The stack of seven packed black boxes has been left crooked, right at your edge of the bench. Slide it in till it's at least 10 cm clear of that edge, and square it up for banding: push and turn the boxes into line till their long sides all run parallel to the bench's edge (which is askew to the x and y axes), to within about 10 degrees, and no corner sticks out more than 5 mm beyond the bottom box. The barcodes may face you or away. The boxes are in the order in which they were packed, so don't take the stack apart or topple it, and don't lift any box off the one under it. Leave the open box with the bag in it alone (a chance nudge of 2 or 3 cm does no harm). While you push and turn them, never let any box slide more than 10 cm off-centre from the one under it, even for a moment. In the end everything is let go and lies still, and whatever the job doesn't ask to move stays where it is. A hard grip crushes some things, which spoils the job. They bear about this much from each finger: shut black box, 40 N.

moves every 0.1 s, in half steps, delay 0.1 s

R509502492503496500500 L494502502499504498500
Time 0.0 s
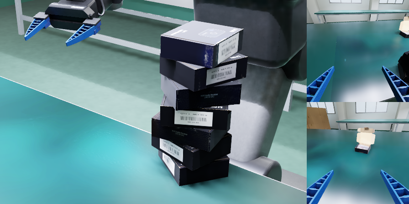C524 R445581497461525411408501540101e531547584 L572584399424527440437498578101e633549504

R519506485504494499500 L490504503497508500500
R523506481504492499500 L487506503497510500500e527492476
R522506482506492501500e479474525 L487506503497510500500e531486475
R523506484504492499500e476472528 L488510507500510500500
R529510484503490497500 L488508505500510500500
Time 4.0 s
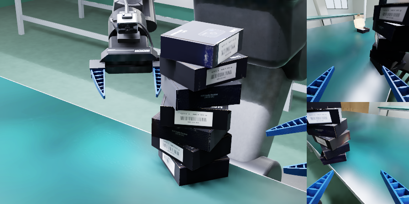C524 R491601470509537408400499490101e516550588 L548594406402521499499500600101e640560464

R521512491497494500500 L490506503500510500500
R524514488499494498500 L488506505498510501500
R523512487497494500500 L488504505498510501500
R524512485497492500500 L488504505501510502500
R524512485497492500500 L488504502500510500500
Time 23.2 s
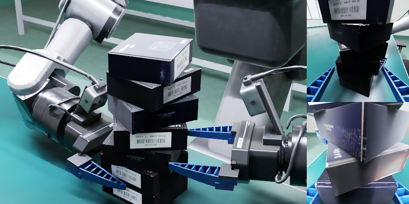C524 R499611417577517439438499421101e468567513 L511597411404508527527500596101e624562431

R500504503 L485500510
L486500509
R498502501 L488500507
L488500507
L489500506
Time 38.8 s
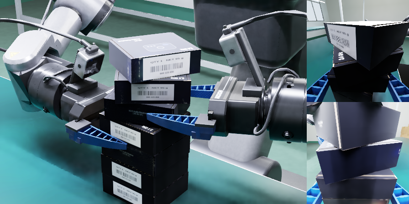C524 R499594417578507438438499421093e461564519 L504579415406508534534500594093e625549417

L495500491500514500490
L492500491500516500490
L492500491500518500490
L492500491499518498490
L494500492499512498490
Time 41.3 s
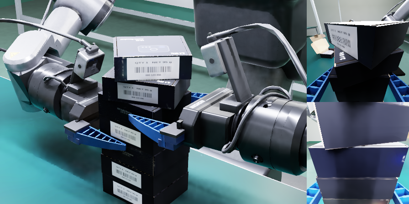C524 R499593417579507439439499421100e461564519 L502579412421508561561500579100e605548407

R497494500 L524500485
R496494498 L524500485
R494494499 L523500484
R494496499 L518500488
R494494499 L512494495500492500500
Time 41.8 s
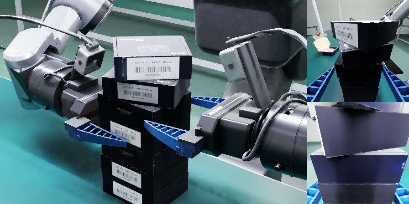C524 R499592417579507439439499421100e461563519 L508579408421508561561500579100e608547408

R494490499 L510490497500482500500
R494488499 L516484507501482502500
R494488499 L519480513503486500500
R494488499 L520480515503488500500
R496492501 L515486511500492500500
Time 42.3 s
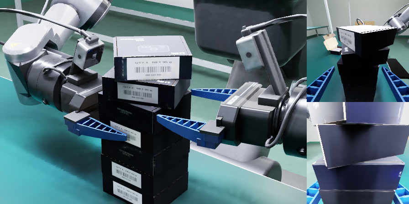C524 R499589417579506439439499421100e459563520 L511575408412508547548500588100e621543412

R496488501 L516480516500488500500
R496482501 L518468519501480502500
R494480499 L511476520503480500500
R494484499 L500486516502480499500
R494492499 L490492513500490500500
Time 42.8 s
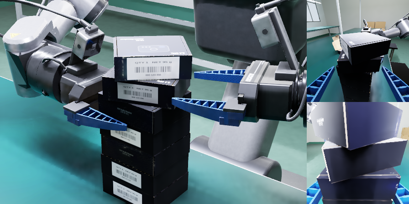C524 R499584417579506439439500421100e458562522 L513570410405508531532501595100e631539416

R496498501 L487498513
R496500501 L485500510
R496502501 L485498510
R496502501 L485498510
R496502501 L486498511
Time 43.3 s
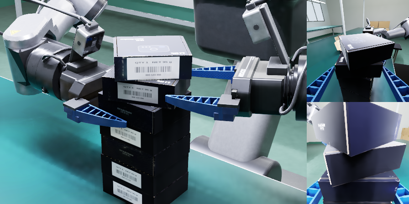C524 R499584417579507439439499421100e458561522 L510570412405509531531501595100e632540417

R496502501 L488498510
L489498509
L489498509
L489498509
L492498509
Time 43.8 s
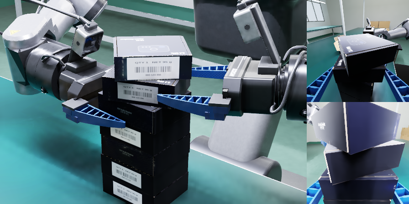C524 R499584417579507439439499421100e458561522 L508570412405508531531501595100e631541416

L492498509
R500502500 L491498508
L491498508
L491498508
L491498508
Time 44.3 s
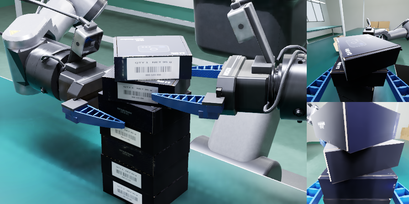C524 R499584417579507439438499421100e458561522 L506570413405508531531501595100e629541416

L492498509
L492498509
L492498509
L494498508
R502500499500500500483 L495498507501502502483
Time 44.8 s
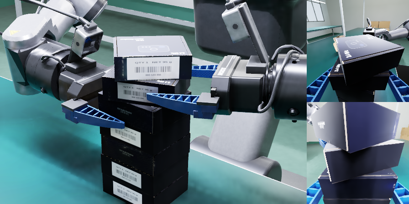C524 R499584417579507439438499421100e458561522 L504570414405508531531501595100e629542416

R502500499500500500483 L497498505501500502483
R503500500500500500491 L498498504501500502491
R503500500500500500492 L501498504501502502492
R503500500500500500492 L501498504501502502492
R501500502500500500492 L498498504500500500492
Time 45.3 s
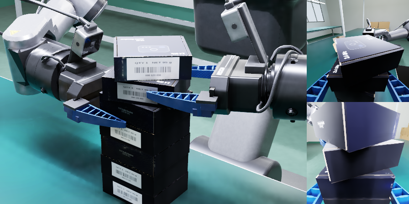C524 R499584417578507438438499421092e458561522 L504570414405508531531501595092e628542416

hold
hold
hold
hold
L499502498500510500490
L497502497500520500490
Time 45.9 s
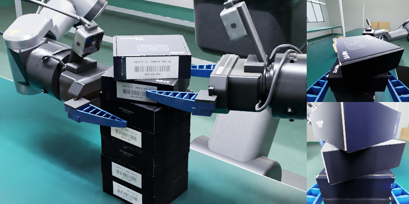C524 R499584417578507438438499421092e458561522 L504570415406507534534500594092e626543415

R500500500 L494502492500518500490
L491502492500518500490
L492500494500522500490
L492500494499518498490
L492502494499518498490
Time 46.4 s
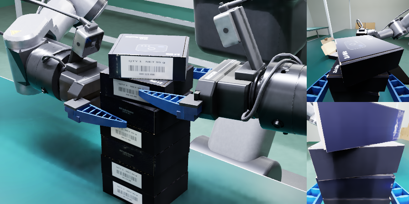C524 R499584417578507438438499421092e458561522 L503570414414508551551500586092e617543409

L493502495500522500490
L492500494498518501490
L493502495498508501490
L496502498
hold
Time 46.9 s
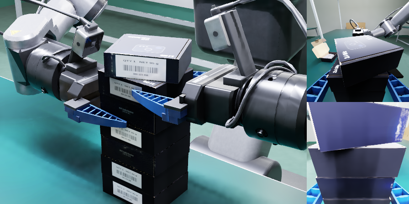C524 R499584417578507438438499421092e458561522 L502570413421507561561500579092e608543406

hold
hold
R500500500500500500514 L499500498500500500514
R500500500500500500510 L502500499502500499510
R499496498500500500506 L511500491500500500507
R497494497 L520500483
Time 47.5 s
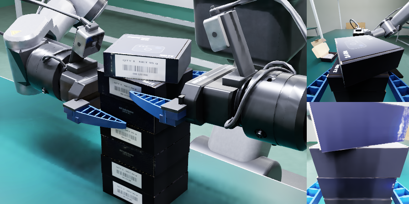C524 R499584417579507439439500421100e458561522 L503570413422507562562500578100e608543406

R497492497 L523500478
R497492497 L525500480
R496492498 L525500480
R496494498 L519500485
R497492497 L512496490502486499500
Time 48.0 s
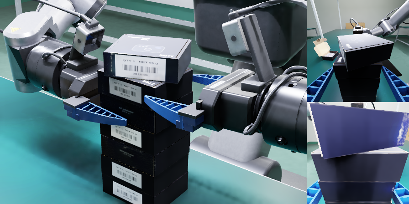C524 R499583417579507439439499421100e457561523 L508570409422507562562500579100e612542406

R497490497 L511492491502476499500
R496488498 L518488503500478500500
R495486497 L519482510500484500500
R496484495 L521482513502486499500
R497486497 L518486509499488498500
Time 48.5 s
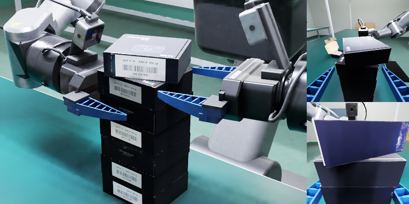C524 R499580417579507439439500421100e456560523 L511566409412507546546500589100e625538411

R496482498 L520480515499484498500
R495476497 L522468521500476500500
R496476495 L515476521502474499500
R496478495 L503486516502474499500
R497486497 L492492512500486500500
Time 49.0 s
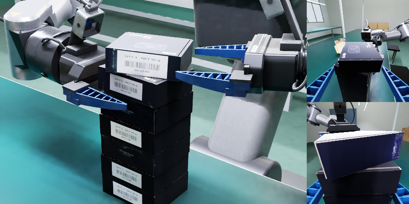C524 R500576417579507439439500421100e455559524 L514561412404508527527500596100e636532417

R496492498 L488498510
R496496498 L484500506
R496498498 L484500506
R497498497 L487500506
R497498497 L488498505
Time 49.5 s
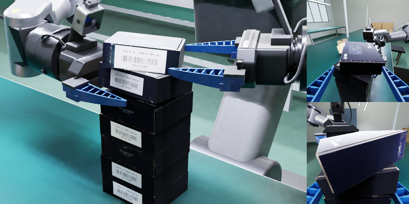C524 R499575417579507439439499421100e454558524 L510561414404508525525500597101e637533418

R497498497 L490498503
L490498503
L490500503
R500500500 L491500505
L493500504
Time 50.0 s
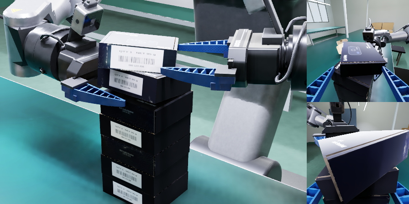C524 R499575417579507438438499421100e454558524 L508561415404508525525500597101e635534417

L493498504
L493498504
L493498504
L493500504
L493500504
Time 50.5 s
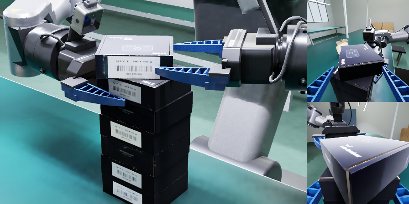C524 R499575417579507438438499421100e454559524 L506561415404508525526500597101e634535416

L494500502
L493498501
L493498501
R501502502 L494498499
R503502500500498500483 L496500501500500500483
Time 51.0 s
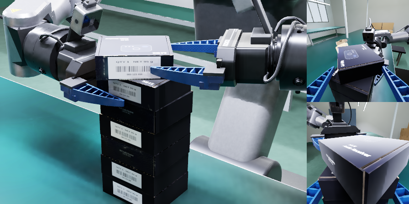C524 R499575417578507438438499421100e454559524 L505561416404508526526500597101e633535416

R503500500500500500483 L497500500500500500483
R502500499500500500491 L499500498500500500490
R500500500500500500492
R501500502500498500492
R501500502500498500492
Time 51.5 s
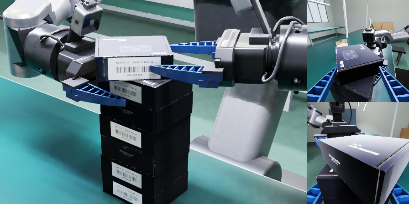C524 R499576417578507438438499421092e455559524 L504561416404508526526500597086e633536416

R502500499
hold
hold
hold
L507500499500500500516
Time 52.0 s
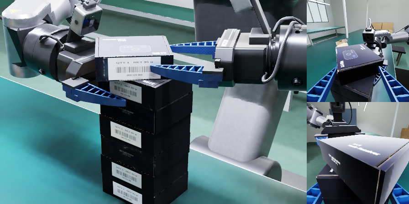C524 R499576417579507439439499421092e454558524 L504561416404508526526500597085e633536416

L512500498500500500516
L514500501500492500509
L513500503500484500500
L514500507502484499500
L511498507502486499500
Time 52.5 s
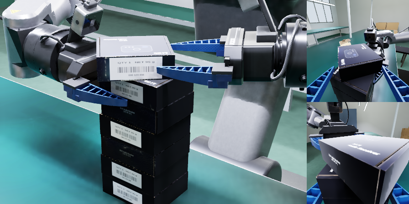C524 R499576416579507439439499421092e455559524 L507561416402508517517500599100e637536420

L508498506502488499500
L508500506500488500500
L509500505500488500500
L509500505503490500500
L508500506501490502500
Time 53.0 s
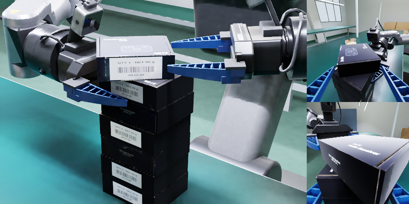C524 R499576416579507439439499421092e455559524 L509561417401508506506500600100e641538426

L507500505500490500500
L507500505500490500500
L507498505500490500500
L508500506502490499500
L508500506500488500500
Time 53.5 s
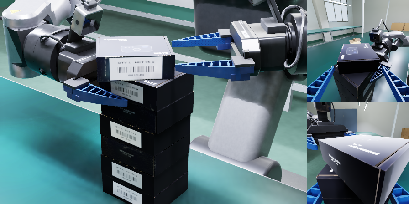C524 R499576416579507439439499421092e455559524 L510561417400508497497500600100e644541432

L509498505500488500500
L507498505500492500500
L504500502
hold
hold
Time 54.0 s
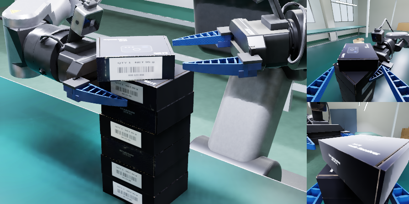C524 R499576416579507439439499421092e455559524 L512560418401508491491500600100e645543436

hold
L492500499
L482502500500498500500
L486502499
L487500500
L485502497
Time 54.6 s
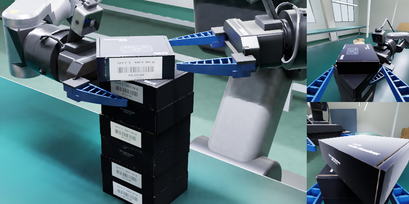C524 R499576416579507439439499421092e455559524 L509561418401508490490500599100e643545434

L482500497
L483502498
L486502499
L487502497
L487500497
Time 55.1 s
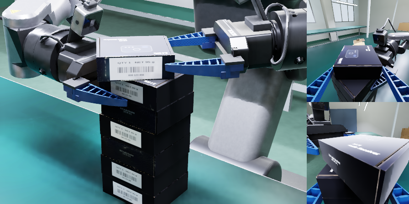C524 R499576416579507439439499421092e455559524 L505561417401508490490500599100e640546431

L489500499
L490502498
L492502499
L492502499
L492502499
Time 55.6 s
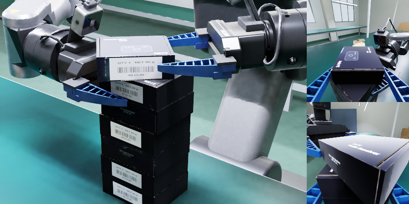C524 R499576416579507439439499421092e455559524 L502561417401508490490500599100e638548429

L493502498
L493502498
L492502496
L490502498
L492502499
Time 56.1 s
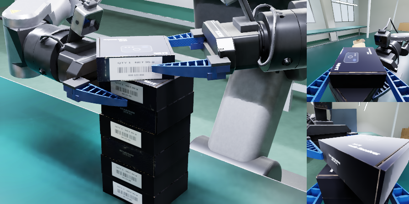C524 R499576416579507439439499421092e455559524 L500561417401508490490500599100e636549428

L492502499
L493502498
L496500498500500500483
L499502498500500500483
L500502500502500499491
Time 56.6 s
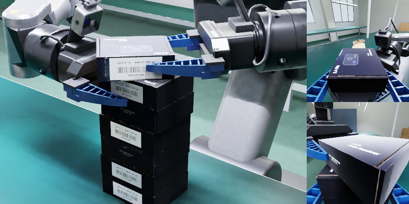C524 R499576416579507439439499421092e455559524 L499561417401507490490500599092e635549427

L500502500502500499492
L500502500500500500492
L500502500500500500492
hold
L503502497500514500490
R498500501 L505500496500528500490
R500500500498500501490 L503500495500520500490
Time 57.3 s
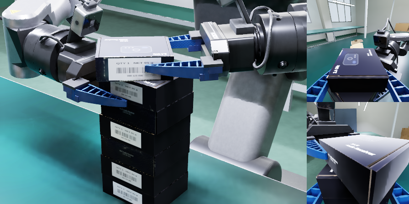C524 R499576416579507439439499421092e455559524 L499561417400507500500499600092e634546424

R498500501 L504500492499518498490
L505500493500524500490
L504502492497520500490
R497500500 L502502493499518498490
L503500495500522500490
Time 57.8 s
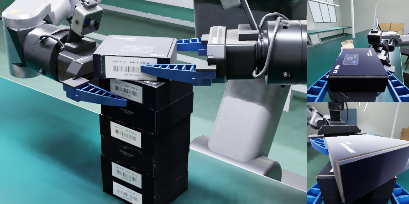C524 R499576417579507439439499421092e455559524 L500561415402507518518500598092e631537415

L505502496498522501490
L503502495499524498490
R497500500 L502502493499526498490
L501500492497520500490
L501500492497520500490
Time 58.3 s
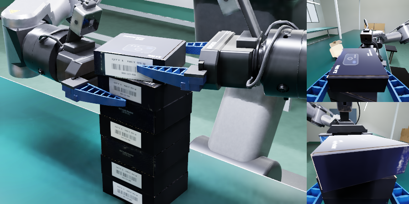C524 R498576416579507439439499421092e454558524 L501561415408507539539500592092e624534409

L502502493498526501490
L499502496500520500490
L499500496499522498490
L502500496497528500490
L499500496498518501490
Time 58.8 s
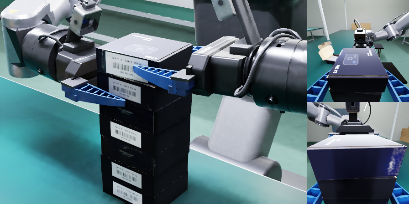C524 R498576417579507439439499421092e454558524 L502561413419508559559500581092e615535404

L498502501500508500490
L500502503
hold
hold
hold
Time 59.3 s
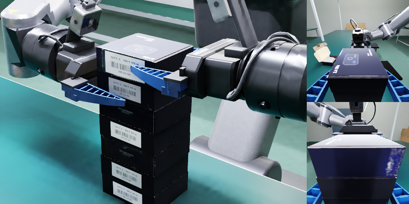C524 R498576417579507439439499421092e454558524 L502561413421507561561500579092e611535403

R500500500500500500514 L498502501500500500514
R500500500500500500510 L498500501500500500510
R491500508500500500507 L506498495500500500507
R481500515 L514498489
R477502519 L517498483
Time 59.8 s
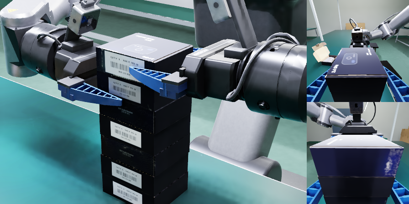C524 R497575418579507439439498421101e454558525 L503561413422508562562500579100e611535403

R477504519 L517498483
R477504519 L516496484
R477504519 L516496484
R477502519 L517496483
R477502519 L516498482
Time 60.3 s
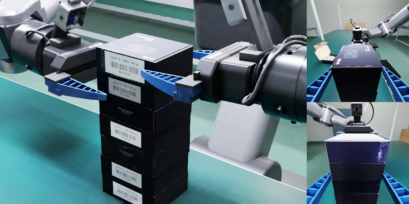C524 R491575422579507439439498421101e452557528 L507561410422508562562500579100e612534403

R477502519 L514498483
R478502518 L516496484
R480498517 L517492483
R481494515 L517488483
R483494514 L516488484
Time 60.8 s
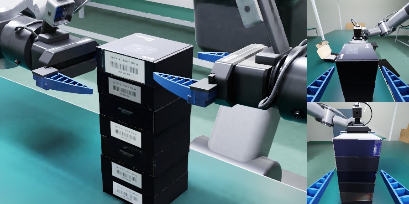C524 R485574426579507439439498421101e451555531 L511560407422508562562500579100e614533403

R488496510 L513490487
R480486517 L520480481
R471474524 L531470475
R472474523 L528470474
R481480518 L520474481
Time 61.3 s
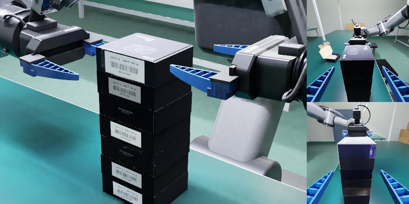C524 R480569430579507439439498421101e449552533 L517556402422508562562500579100e616530403

R490490510 L511484488
R498498504 L503492495
L500496497
L500496497
L500496497
L499496498
L499496498
hold
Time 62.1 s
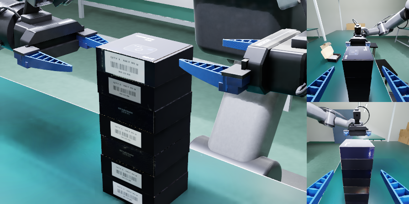C524 R478568432579507439439498421101e448551535 L518554401421508561561500579100e616529403

hold
hold
hold
hold
hold
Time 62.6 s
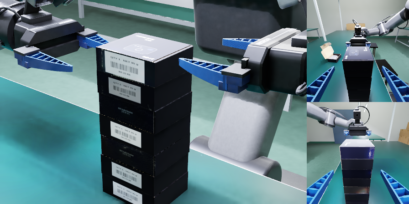C524 R478568432579507439439498421101e448551535 L518554401421508561561500579100e616529403

hold
hold
hold
hold
hold
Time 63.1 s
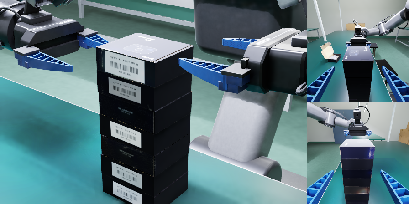C524 R478568432579507439439498421101e448551535 L518554401421508561561500579100e616529403

hold
hold
hold
